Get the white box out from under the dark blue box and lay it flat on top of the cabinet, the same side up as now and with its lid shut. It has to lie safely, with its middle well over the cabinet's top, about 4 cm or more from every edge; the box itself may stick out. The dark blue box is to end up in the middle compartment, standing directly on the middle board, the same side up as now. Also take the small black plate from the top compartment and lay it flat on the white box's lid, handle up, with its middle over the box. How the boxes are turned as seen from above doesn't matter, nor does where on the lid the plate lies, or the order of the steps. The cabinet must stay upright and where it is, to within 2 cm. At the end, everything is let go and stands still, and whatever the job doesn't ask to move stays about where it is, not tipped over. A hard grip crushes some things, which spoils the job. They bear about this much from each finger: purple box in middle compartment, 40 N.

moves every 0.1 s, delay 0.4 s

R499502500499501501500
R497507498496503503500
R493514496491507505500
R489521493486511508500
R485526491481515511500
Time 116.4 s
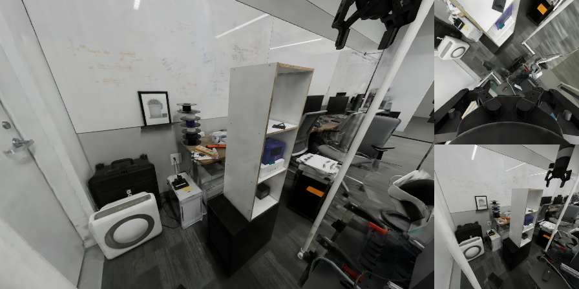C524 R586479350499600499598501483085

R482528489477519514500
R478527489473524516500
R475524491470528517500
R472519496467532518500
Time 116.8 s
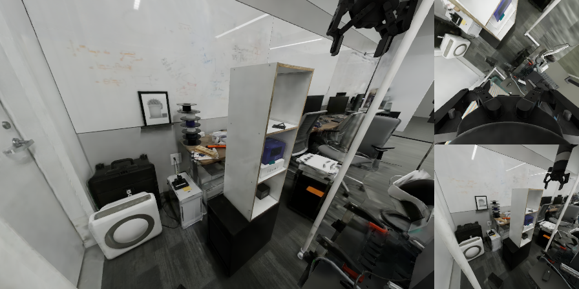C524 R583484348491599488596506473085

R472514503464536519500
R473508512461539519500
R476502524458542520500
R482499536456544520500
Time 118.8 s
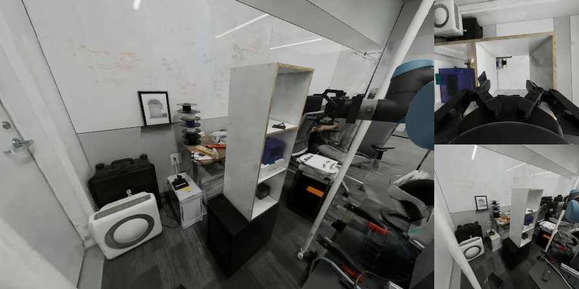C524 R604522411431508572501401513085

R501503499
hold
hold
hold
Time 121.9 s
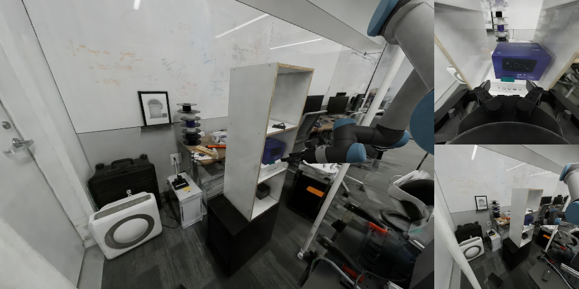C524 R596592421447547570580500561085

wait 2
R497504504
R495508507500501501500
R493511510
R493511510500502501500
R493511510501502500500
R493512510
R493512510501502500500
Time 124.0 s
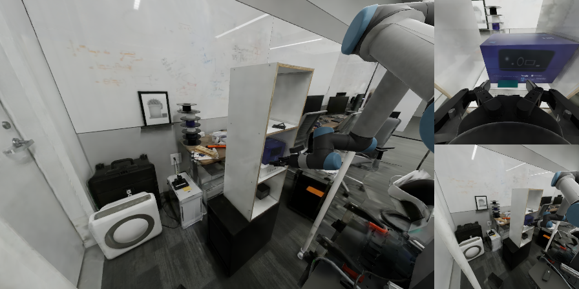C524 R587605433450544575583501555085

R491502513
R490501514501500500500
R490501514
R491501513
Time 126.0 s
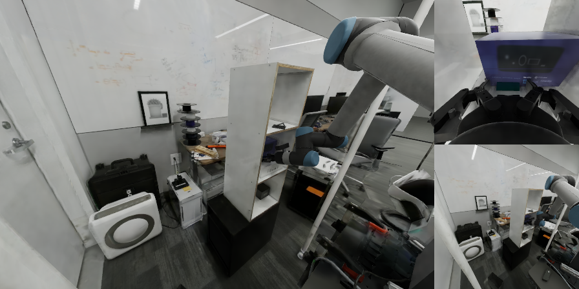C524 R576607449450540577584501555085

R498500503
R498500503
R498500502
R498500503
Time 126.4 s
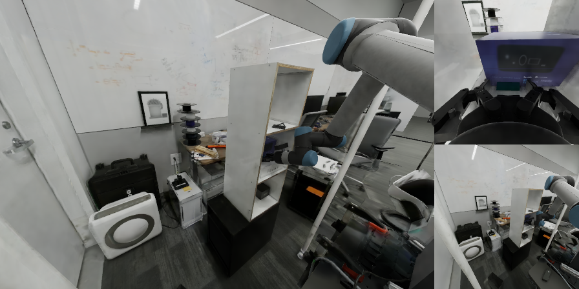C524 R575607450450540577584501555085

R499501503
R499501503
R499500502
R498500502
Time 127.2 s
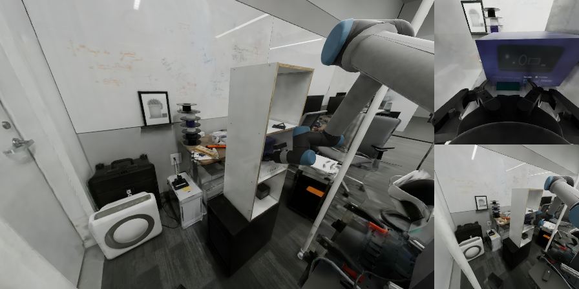C524 R574607452450540577584501555085

hold
hold
R500501500
hold
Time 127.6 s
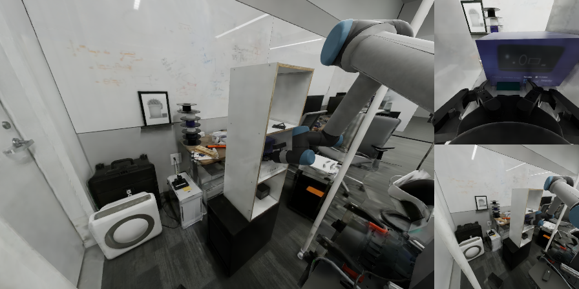C524 R573607453450540577584501555085

R500502500
hold
R500502500
R500502500
R500502500
R500502500
R500500500
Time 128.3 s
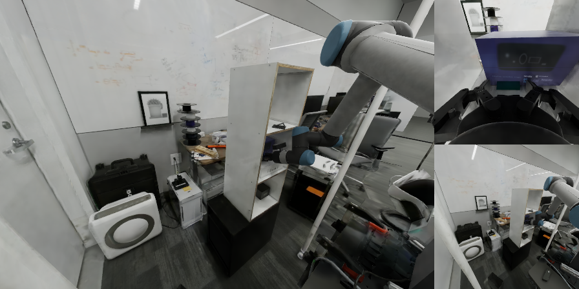C524 R573608453450540577584501555085

hold
hold
hold
hold
R500501500
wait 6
R500500499
R500500498
R501501497
R502501497
R503501495
R504502494
R505502492
R506502490
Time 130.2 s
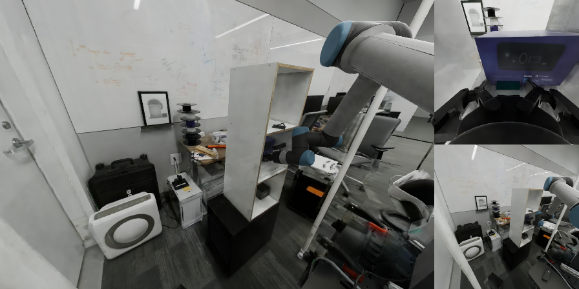C524 R573608453449539577584501555085

R508502487500500499500
R508502486
R509502486
R509502486498501502500
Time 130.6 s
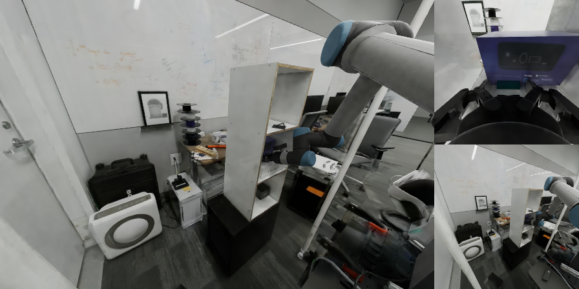C524 R574608451449539577584500555085

R509502486497502505500
R509501486497502504500
R509502486499500500500
R500500500500500500500
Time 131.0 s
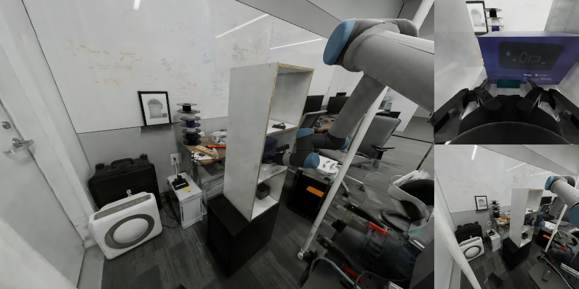C524 R576608447449539577583500555085

R500500500500500500500
R494496510
R498497508
hold
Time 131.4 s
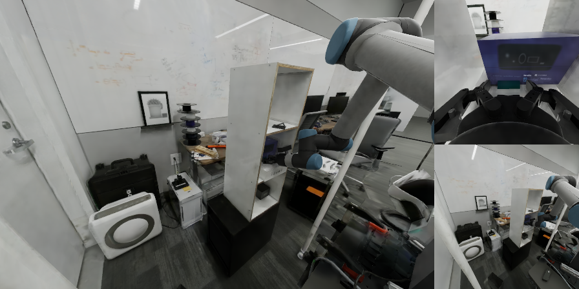C524 R578608444448538577583503555085

hold
hold
R501499501500500499500
R501499500500500497500
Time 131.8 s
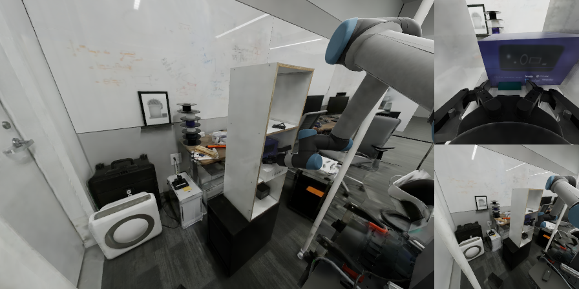C524 R577607445448538577583503555085

hold
R500499501
R499500501
R499501501
hold
R500502500
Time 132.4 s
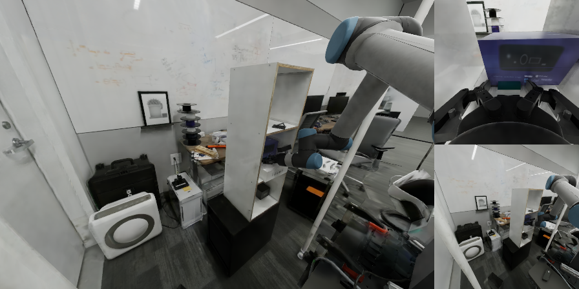C524 R577608445449539577584501555085

R500503500
R500503500
R500504499
R500503499
R500504499
R500503500
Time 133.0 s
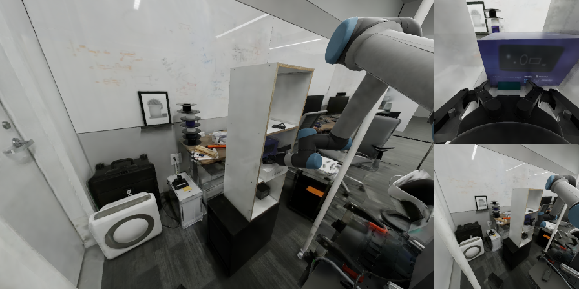C524 R577608445449539577583501555085

R500504500
R500503500
R500503499
R500500500
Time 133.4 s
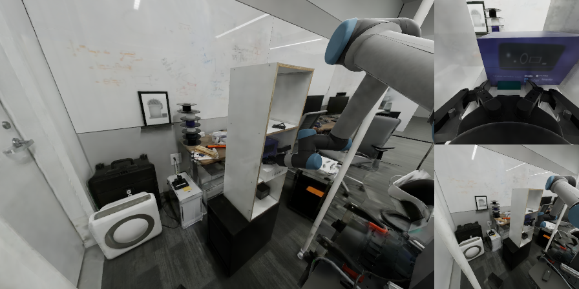C524 R577608445449539577583501555085

hold
R500499500
hold
hold
hold
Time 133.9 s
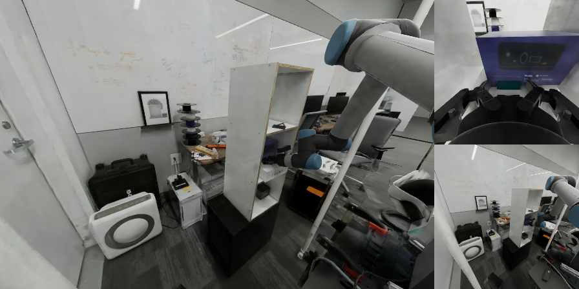C524 R577609446449539577583501555085

R500500500
hold
hold
hold
hold
R500501500
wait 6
R500501499
R501502498
R502502497
R503502495
R503502493
R505502491
R506502490
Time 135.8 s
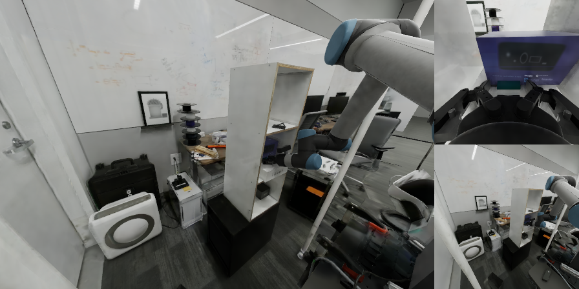C524 R577609446449539577583500555085

R507502488
R507502488
R506502490
R505502491
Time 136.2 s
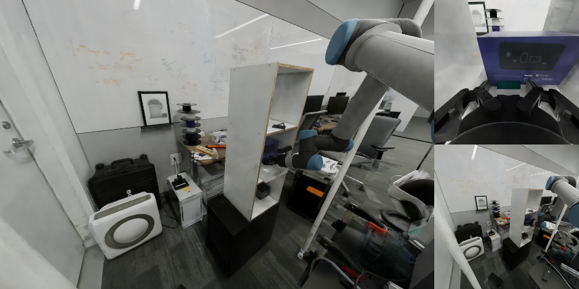C524 R578609444449539577583500555085

R505502491
R506502490
R505502493
R504502494
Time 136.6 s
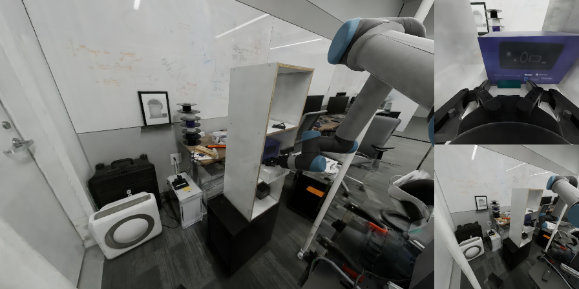C524 R579609441449539577583500556085

R504502493
R505502492
R505502492
R504502494
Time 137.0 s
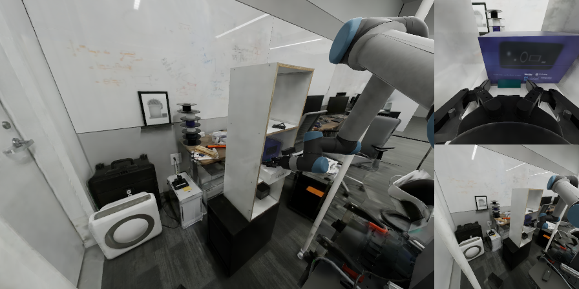C524 R580609439449539577583500556085

R504503494
R504503494
R504502494
R504503494
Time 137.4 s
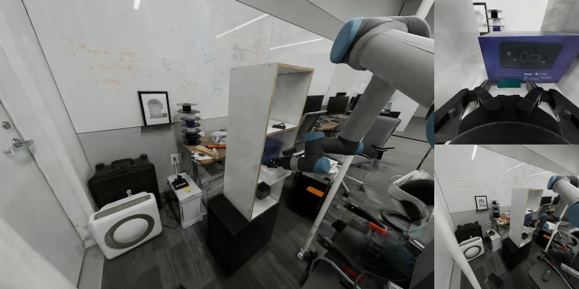C524 R581609438449539577583500556085

R504503494
R504503494
R504503494
R504503494
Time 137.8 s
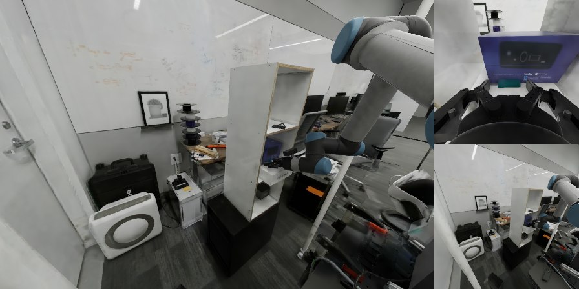C524 R581609437449538577583500556085

R503501494499501501500
R503500495498501502500
R503499496
R503498497
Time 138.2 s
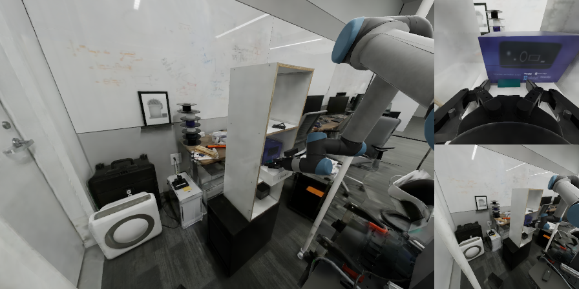C524 R582609436449538577583500556085

R502498498
R502498499
R502499500
R502499500
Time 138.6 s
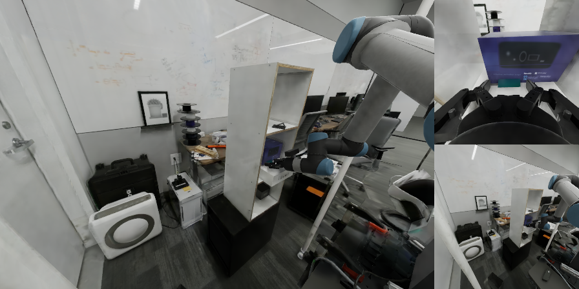C524 R582608435448538577583502555085

R502498501
R501499501
hold
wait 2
R500499501501500500491
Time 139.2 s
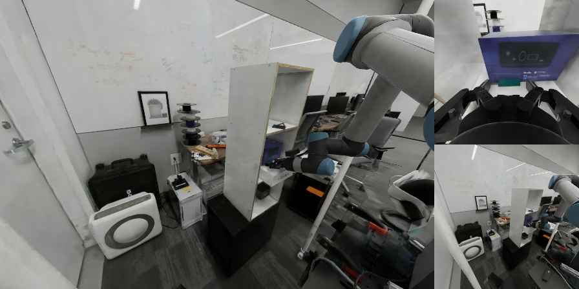C524 R583608434449539576584502555085

R500498502502499500491
R500497502503499500482
R500497502503499500490
R499499502502499500460
R499500503502499500460
R498501503501499500460
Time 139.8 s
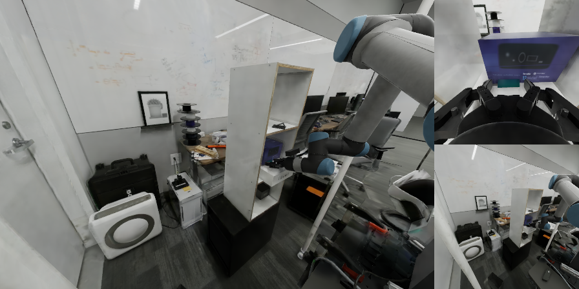C524 R583607435448538577583502555075

R498501502501500500460
R497501502500500500460
R497501501500500501460
R497501501
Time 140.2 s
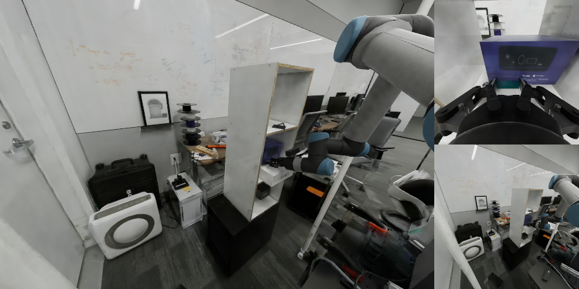C524 R583606436447535577583500556051

R497501501
R497501502
R497501501
R496499502
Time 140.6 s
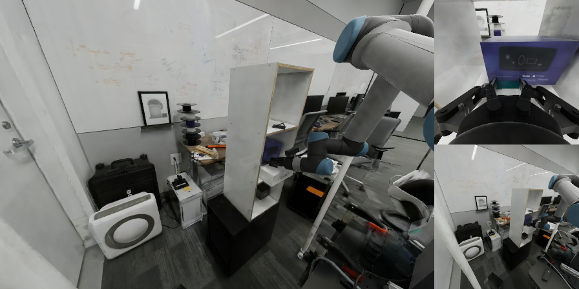C524 R582606437447535578583500556051

R494498504
R495498503
R496499502
R498499500
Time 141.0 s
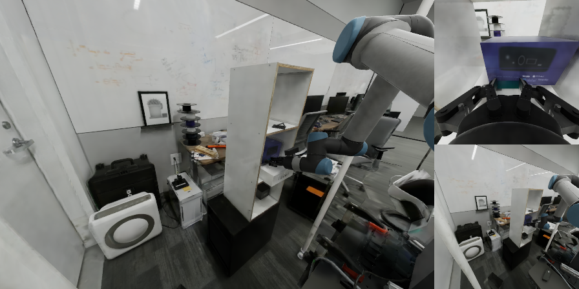C524 R582606438447535578583500556051

R498499500
hold
hold
hold
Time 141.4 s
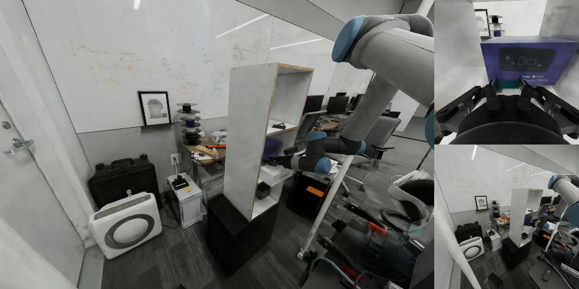C524 R581606439447535578583500556051

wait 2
R496500504
R493500508
R490500511
R491501510
R491502510
R491503510
R494503506
R494503505
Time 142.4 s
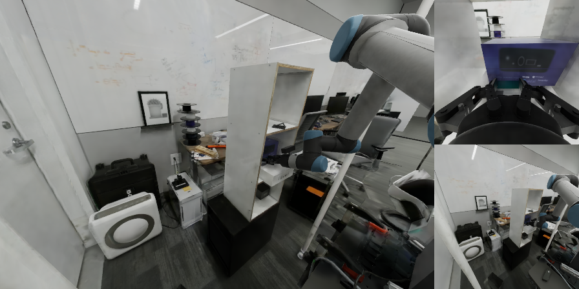C524 R578605442447534578583500556051

R495503505
R494503506
R495503505
R495503504
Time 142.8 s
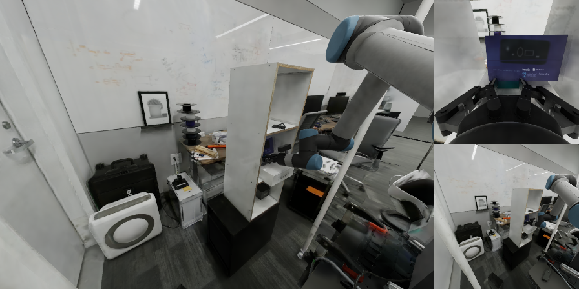C524 R576605445447534578583500556051

R495504504
R496504504
R496504503
R496503503
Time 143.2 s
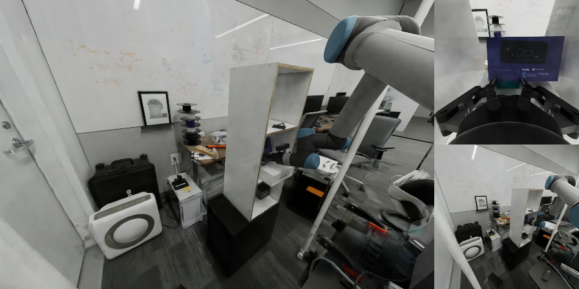C524 R574605447447534578583500556051

R496504502
R497504502
R498504501
R498504501
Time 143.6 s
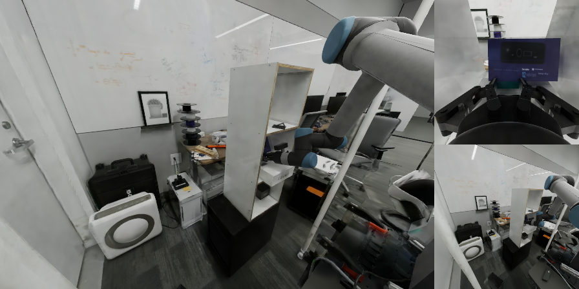C524 R572605449447534578583500556051

R498504501
R498504501
R498504500
R498504500
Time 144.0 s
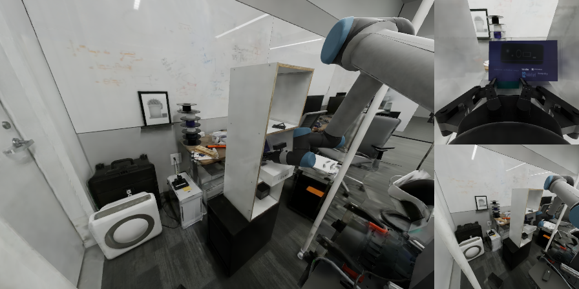C524 R571605450447534578583500556051

R498505500
R498505500
R498505500
R499504500
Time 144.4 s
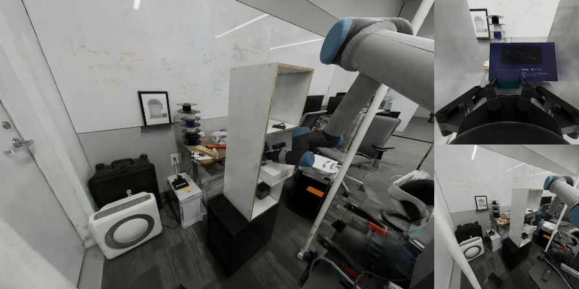C524 R570604451447534578583500556051

R499504501
R498504501
R498504501
R498503500
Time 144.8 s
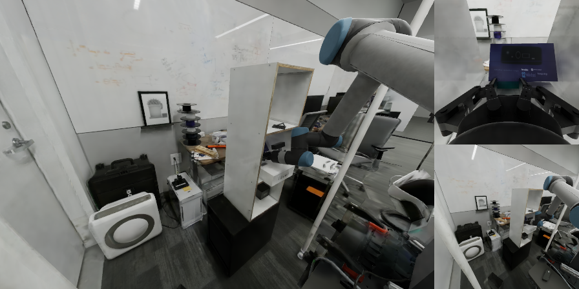C524 R569605452447534578583500556051

R500503499
R500503499
R500503499
R500503499
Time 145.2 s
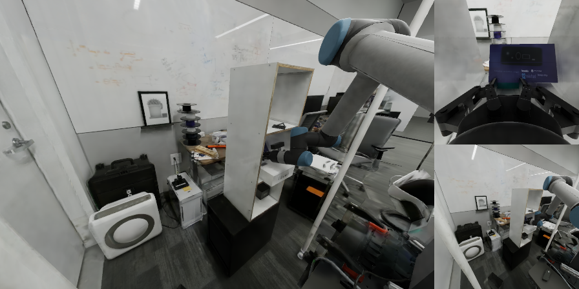C524 R569605453447534578583500556051

R500502499
hold
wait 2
R500501500501500500534
R500501500501500500534
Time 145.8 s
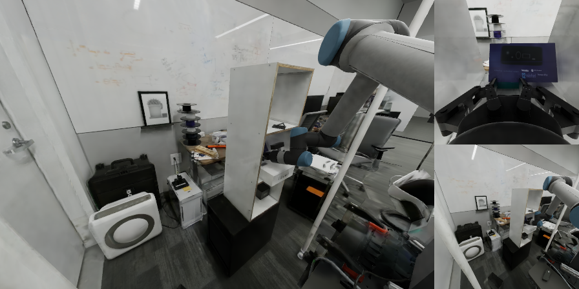C524 R569605452447535577583500556051

R500501500500500500534
R500500499500500500526
R500499500500500500514
hold
hold
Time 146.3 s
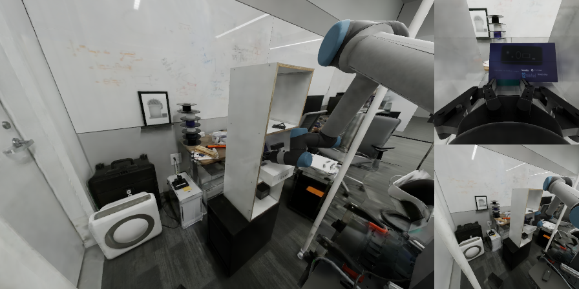C524 R569606452447534578583500556065

hold
hold
hold
hold
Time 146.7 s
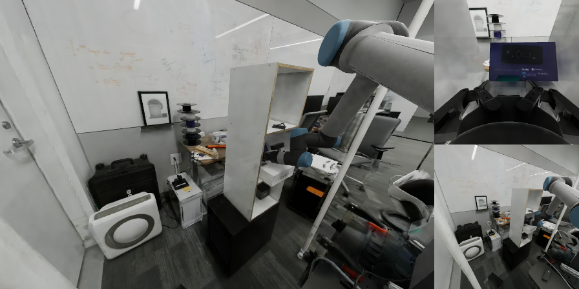C524 R569606452447534578583500556085

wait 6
R503499497499502500500
R512496489495508502500
R524491476489517505500
R537486461484525509500
R547482446482532511500
R554479432483536511500
R558476421484539511500
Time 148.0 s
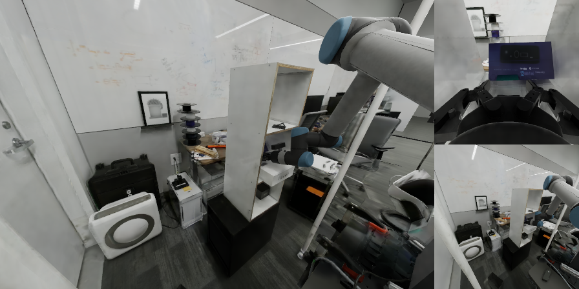C524 R571605450451537579586503551085

R558474412486539510500
R555474410489537509500
R549476417493533507500
R538480432496526505500
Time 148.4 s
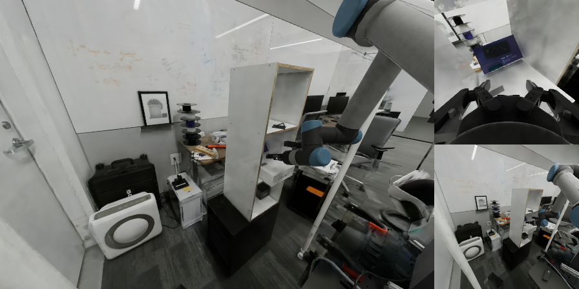C524 R588598429479550584597523511085

R524487456498517503500
R511494480499507501500
R503499495
hold
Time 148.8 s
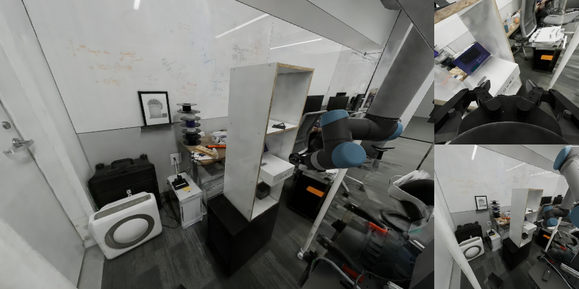C524 R607589398510560579588531465085

hold
hold
R501501503501501500500
R499504510504504501500
